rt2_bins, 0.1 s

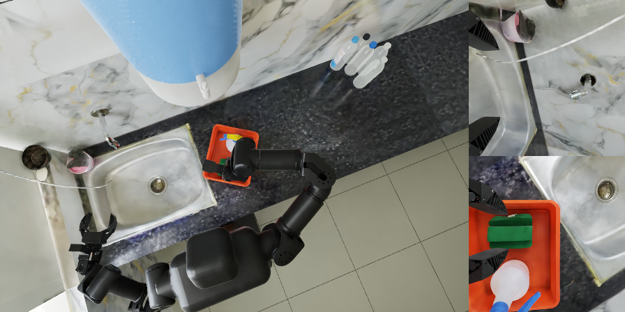R 347 -153 148, 23 10 -97, 82 -56 14, 54. L 365 435 169, 89 -38 -26, -39 -92 0, 94. Camera 209 -124 1290, 16 -7 -99, -36 -93 1

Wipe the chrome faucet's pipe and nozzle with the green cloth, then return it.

1 128 128 128 128 128 128 108 128 128 128 128 128 128 0
